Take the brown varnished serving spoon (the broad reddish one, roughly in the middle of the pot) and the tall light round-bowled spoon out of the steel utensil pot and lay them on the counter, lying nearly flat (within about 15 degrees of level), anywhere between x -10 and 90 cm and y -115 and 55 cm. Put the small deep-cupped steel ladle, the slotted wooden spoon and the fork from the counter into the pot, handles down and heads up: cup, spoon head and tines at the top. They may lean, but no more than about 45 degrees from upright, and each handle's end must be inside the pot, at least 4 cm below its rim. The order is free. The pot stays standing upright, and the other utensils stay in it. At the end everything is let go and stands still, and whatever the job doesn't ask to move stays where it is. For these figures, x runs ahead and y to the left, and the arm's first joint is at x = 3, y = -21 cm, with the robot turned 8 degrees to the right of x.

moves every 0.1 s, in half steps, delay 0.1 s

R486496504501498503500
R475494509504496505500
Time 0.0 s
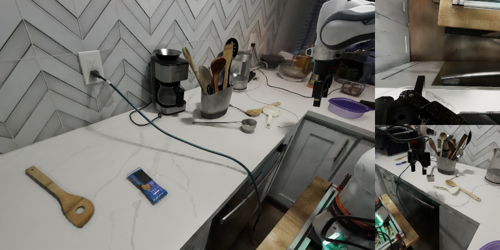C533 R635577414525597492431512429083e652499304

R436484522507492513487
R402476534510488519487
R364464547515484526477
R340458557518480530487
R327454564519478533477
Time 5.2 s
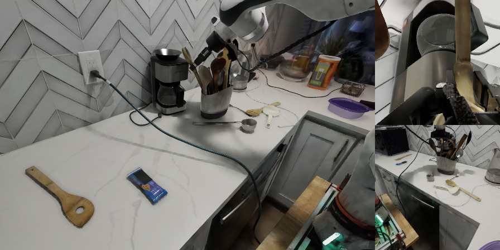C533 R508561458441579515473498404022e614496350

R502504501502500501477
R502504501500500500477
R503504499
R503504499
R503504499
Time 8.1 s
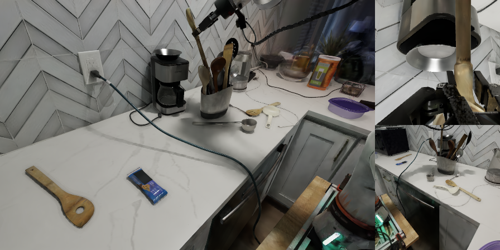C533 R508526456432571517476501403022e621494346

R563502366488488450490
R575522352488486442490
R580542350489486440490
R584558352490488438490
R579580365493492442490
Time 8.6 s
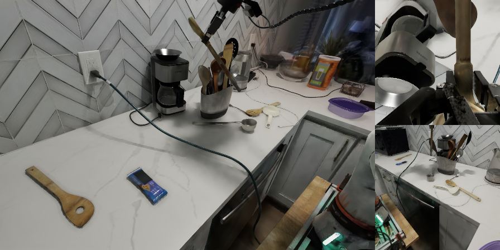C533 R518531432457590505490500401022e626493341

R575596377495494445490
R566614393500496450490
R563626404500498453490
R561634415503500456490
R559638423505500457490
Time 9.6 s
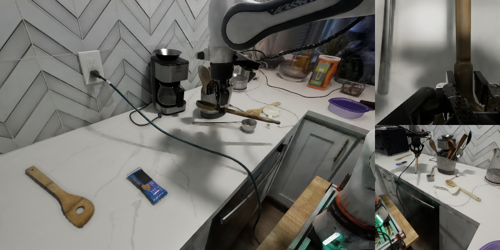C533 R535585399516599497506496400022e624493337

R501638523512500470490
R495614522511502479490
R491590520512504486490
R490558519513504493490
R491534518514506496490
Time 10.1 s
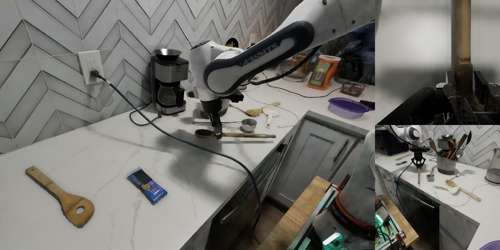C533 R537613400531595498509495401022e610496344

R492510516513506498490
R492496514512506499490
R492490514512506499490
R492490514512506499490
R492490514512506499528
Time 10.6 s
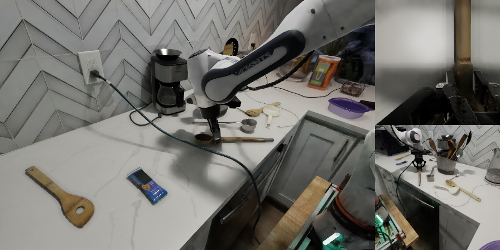C533 R537617401532595498509495401022e607497346

R492490514512506499528
R492490514512506499527
R494490511510506498519
R494490506507504499510
R495492504
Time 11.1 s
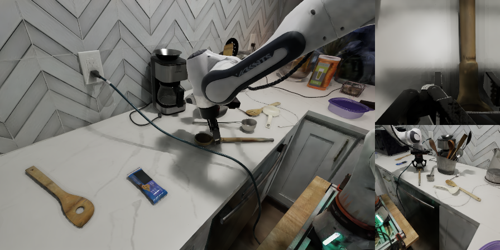C533 R537617402533595501508499400049e607497346

R497492505
R500492504
R500494504
R502496501
R503496499
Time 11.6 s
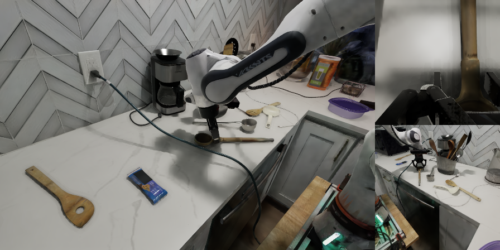C533 R536616403532595502506500400050e607497346

R504498497
R504498497
R504498497
R504498497
R504498497
R504498497
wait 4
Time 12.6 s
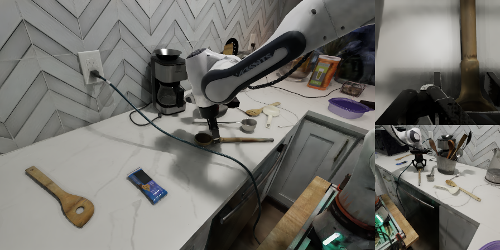C533 R536616402533594502507500400050e607497346

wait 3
R498492499
R498484499
R501464503
R504446505500496500500
R533436515501484498500
R558432527502472496500
R603444541504458493492
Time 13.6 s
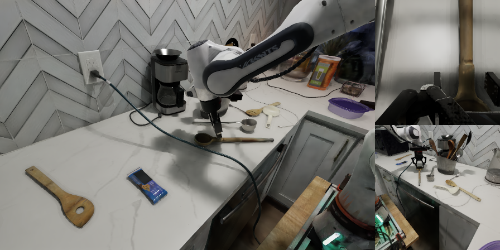C533 R538609403534594504511500401050e611496344

R638460551502448492492
R662476562502446492492
R672484569502446496500
R661492586501456503500
R649496595501464507500
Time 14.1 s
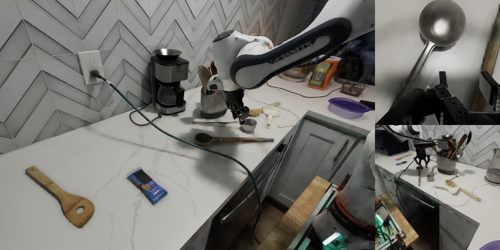C533 R563600416538591515540498408039e625492338

R633502612500474509500
R619506625499480511500
R608510637499486511500
R601512647500488509500
R598512657499490506500
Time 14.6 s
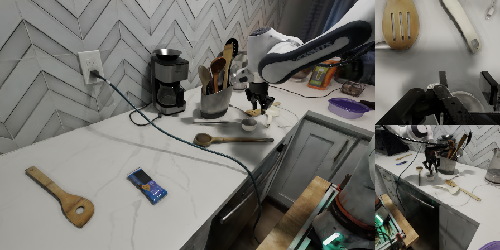C533 R589599438531594517552499415039e635492337

R595514666500492504500
R591514673500494504500
R589518677497494505500
R579518667497494505500
R571518656497496505500
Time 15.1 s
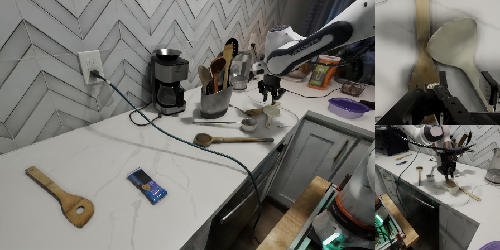C533 R610599464526595517557500418039e630493346

R548518626
R530518600
R511516569
R498514546
R494512533
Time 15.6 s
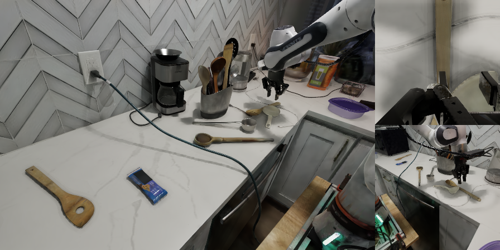C533 R620601480525595516558498418039e623497358

R493510526
R492508523
R493510521
R494510520
R497508514
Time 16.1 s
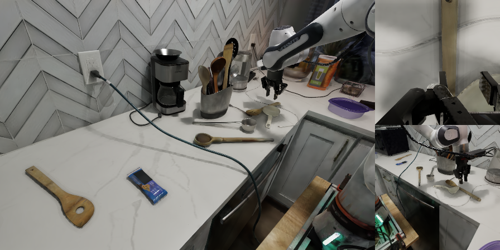C533 R620601482524596516558499418039e621498359

R498506508
R496502503
R496498498
R497496496
R499496497
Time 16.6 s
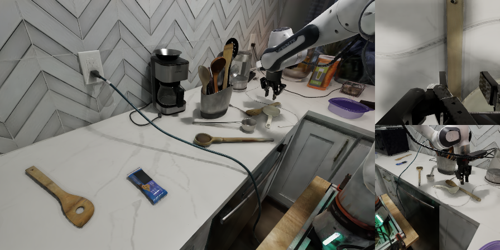C533 R620602484524596517558500418039e620499361

R500498496
R500498496
R500498496
R500498496
R500498496
R500498496
R500498496
R498498495
R500498496
R500498496
R500500496
R500502496
R501502494
R501502494
R504514497
R504526500
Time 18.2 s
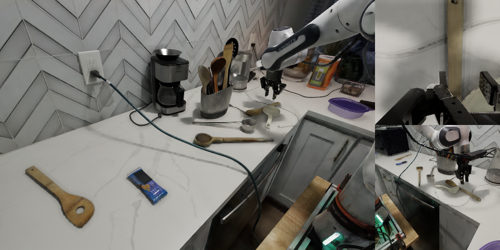C533 R619602484524596517558500418039e620498361

R511552508
R516576517
R520588526
R520592531
R515574531
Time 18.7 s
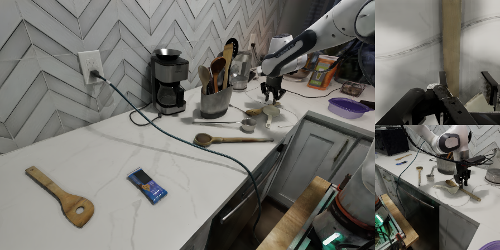C533 R622610483523596516557500418039e619500363

R510554528
R504532522
R501518519
R502516517
R502516517
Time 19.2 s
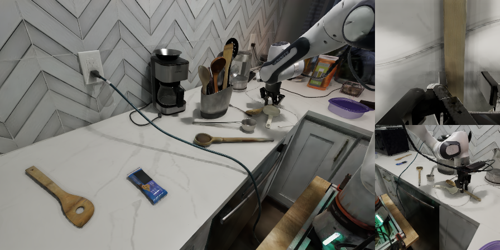C533 R623617484523596516557500418039e617502367

R502516517501498498461
R502516517501498498461
R502516513499498497465
R508518506497500496474
R508520502497500496479
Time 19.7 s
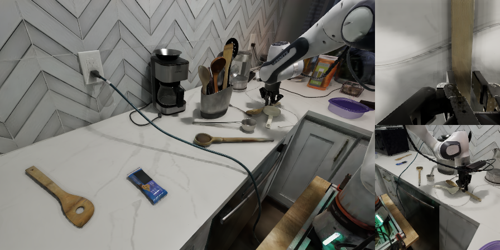C533 R622616486523596518558502419018e617502368

R505524498497500496485
R503522499496500498493
R501522498
R501520498
R501520498
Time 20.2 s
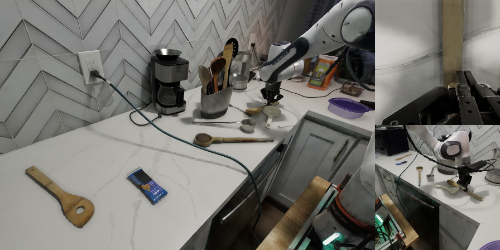C533 R623616487523596518558502419000e617502368

R501520498
R501520498
R499514497
R499508497
R495496497496500498514
R493484496496500498506
R488480498496500498519
R482476500496500498511
R479474500499500497526
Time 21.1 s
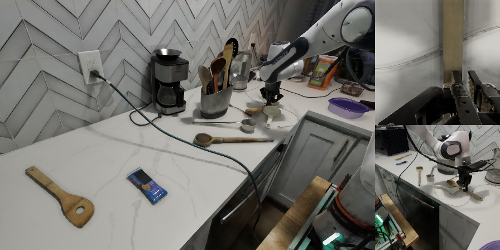C533 R623616487523596518558501419014e617502368

R478474502499500497517
R485484503499500497513
R493494505
R501508507
R504520509
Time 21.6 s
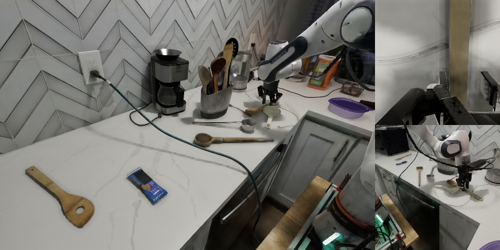C533 R620616487523596518560501420038e617502368

R505520512
R504514514
R501504514
R501502512
R499502511
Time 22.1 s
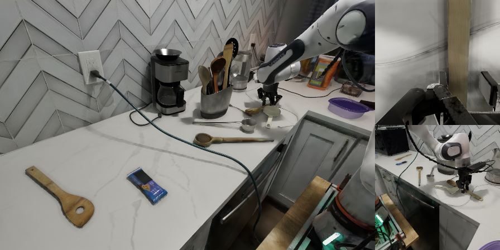C533 R621618487523596517559499419038e616503370

R499502511
R499502511503500499461
R499502511503500499461
R500504509500500500465
R499506506500502500475
R498506504500500500477
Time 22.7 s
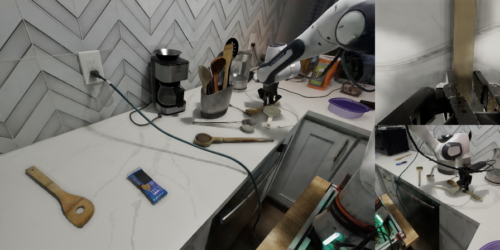C533 R621618488523596517559500419022e616504370

R499506502500500500478
R497506501498500499478
R497506501
R497506501
R498506499
R498506499
R498506499
R498502499
R499496497
R499478497
R499462497
R497428496
R498394495
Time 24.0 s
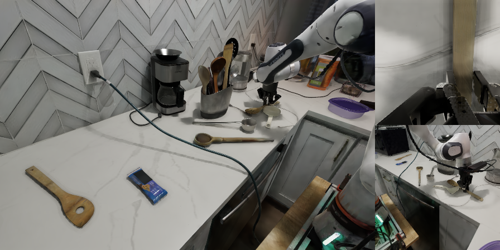C533 R621618489524596517559500419022e616504370

R483360484496506507490
R470338468493510512490
R441330448488518523490
R419332432483526532490
R397340420479532539490
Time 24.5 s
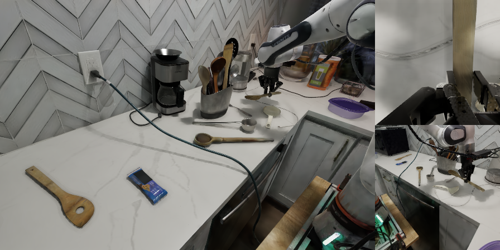C533 R615598488518598512555500416022e618501365

R387346415477538542490
R378354414476544544490
R374358417477548547490
R370364421481556549490
R368368425483560550490
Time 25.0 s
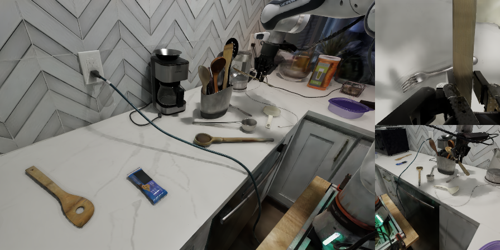C533 R592575476490599498533501406022e622497359

R365374426486566552490
R363378422489568555490
R359392425494572558490
R356408425499574561490
R352428425507578563490
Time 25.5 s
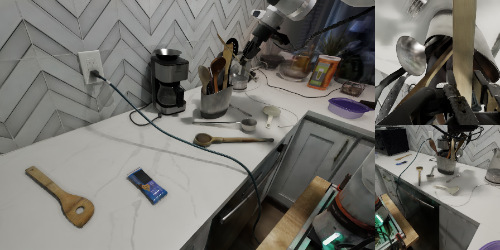C533 R562555470456590504492500400022e625495351

R352442425511578565490
R368454425513572561490
R387464426511564556490
R428472439508550540490
R458476451505536530490
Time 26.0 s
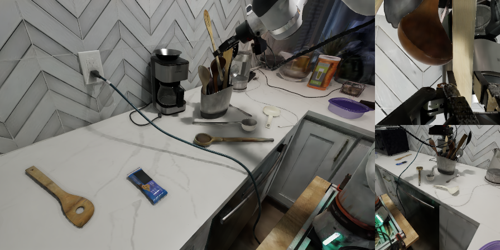C533 R531546464435566537449498414022e630492338

R489476465501520519490
R506474472501510512490
R515474476501504507490
R514474474
R512476473
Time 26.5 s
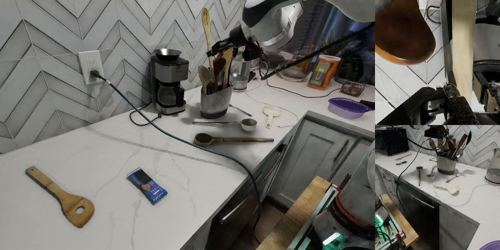C533 R526546462434560546439494421022e629492336

R511476472
R510478473
R507484479
R507492488
R504500497
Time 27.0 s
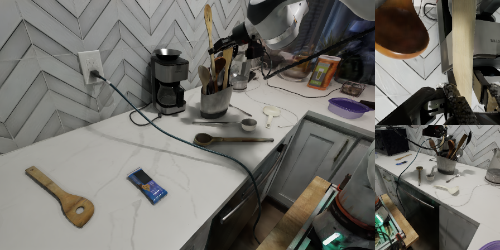C533 R527543458433558546439493421022e632492334

R503504504
R499504506
R496502507
R496502507
R496502507
R496502507
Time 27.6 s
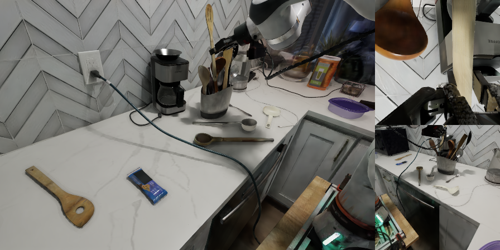C533 R528543457433558546439493421022e633492333

R496502507
R496500507
R496498507
R496496507
R495496504
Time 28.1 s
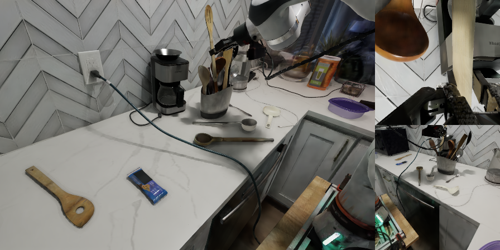C533 R528544458433558546439493421022e633492333

R498496504
hold
hold
hold
hold
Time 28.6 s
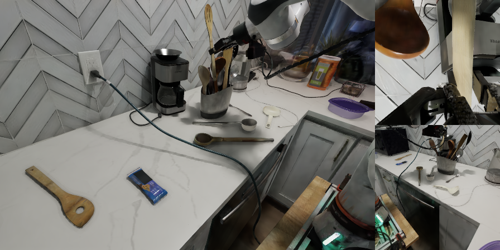C533 R528543458433558547439493421022e633492334

hold
R499500497503500504490
R500500496506500506490
R502522492509500509490
R503550486510500510490
R508588484508500506490
R511614483
R515626485
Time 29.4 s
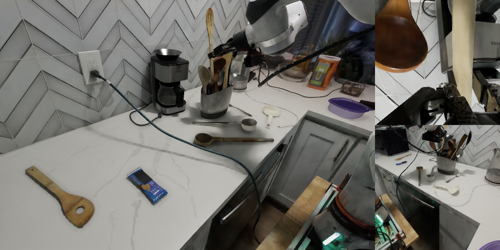C533 R527549458430552549439492421022e632492336

R514628487
R513620489505498496490
R512612490505500496490
R506590492
R500570496
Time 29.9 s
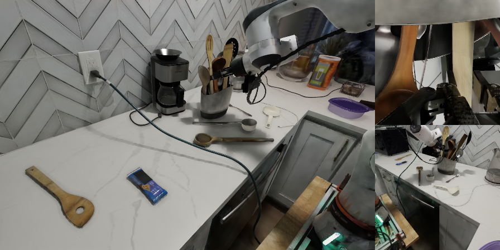C533 R530573456431553550438493422022e627493341

R498544499
R499528502
R500510504
R500502504
R498496504504498502517
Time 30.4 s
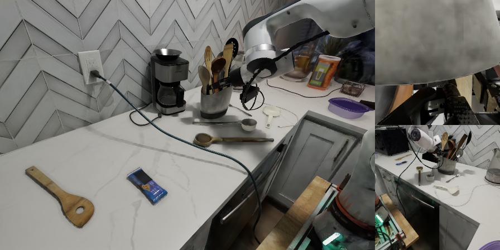C533 R530581455432554549438494422022e623493343

R499496502504498502517
R499496502504498502517
R499498502504498502509
hold
hold
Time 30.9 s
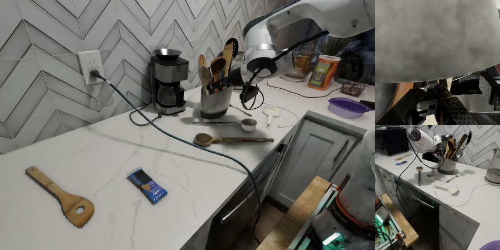C533 R530581455431553550439494421039e623493344

hold
hold
hold
hold
R504496493
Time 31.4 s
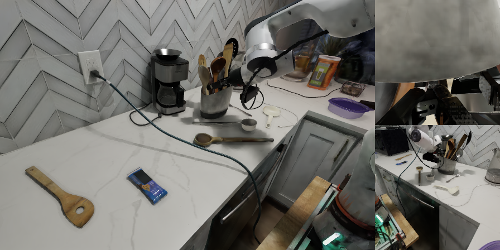C533 R530581455431552550439495421039e624493344

R510490490
R526478482
R541464474
R561452478494514499500
R579444483488524498500
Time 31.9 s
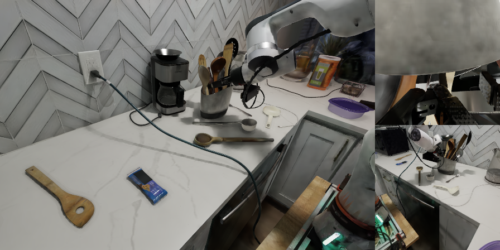C533 R532579456432552551438495422039e625493343

R582448499481536497500
R569462503480534499500
R552474505482534500500
R542486507484532500500
R539492507484530500500
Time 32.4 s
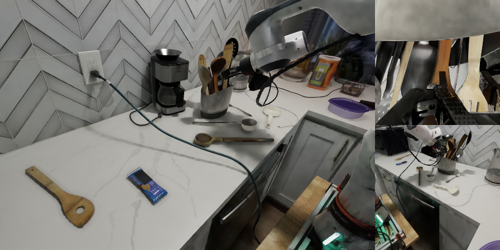C533 R543571459443558558425491435039e631492339

R531496501488522501500
R522500496493514501500
R513500489497508501500
R507498488
R505496487
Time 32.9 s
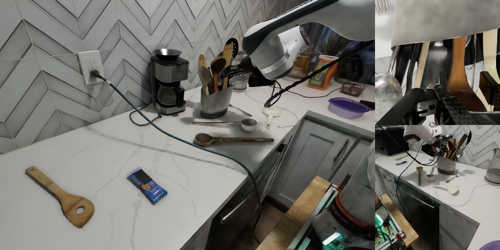C533 R547570462450562560418488444039e629492335

R504496488
R504494488
R506494489
R505494491
R503496495
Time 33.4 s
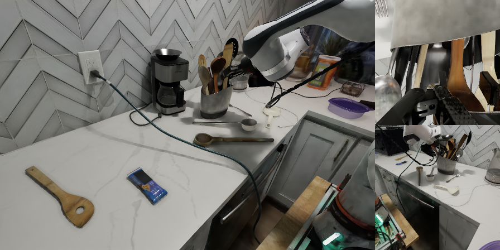C533 R547570460450562561418488445039e630492335

hold
hold
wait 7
R498502504
R500502504
R500502504
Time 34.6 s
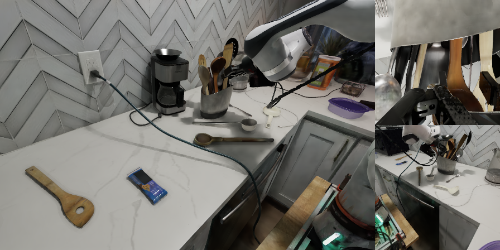C533 R547570459450561561418488445039e631492334

R500502504
R500502504
R500500504
hold
R500498504
R500498504
R494504511
R488512518
R473532533
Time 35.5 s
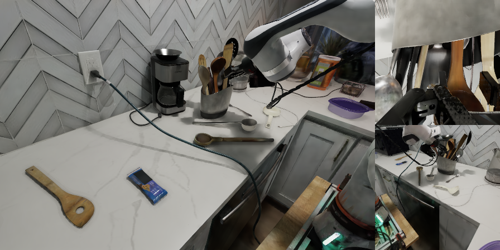C533 R548570460450562561417487445039e630492335

R460548549
R454552557
R451548562
R459534555
R466524543
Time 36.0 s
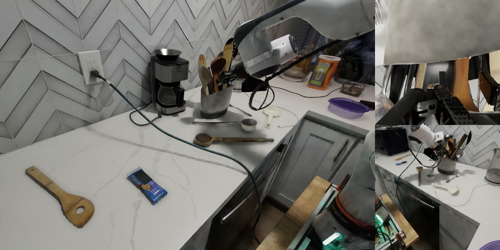C533 R543579466451562561417487446039e622493344

R476510528
R483500516
R487494507500494504500
R490492502500494504500
R491494500500494504461
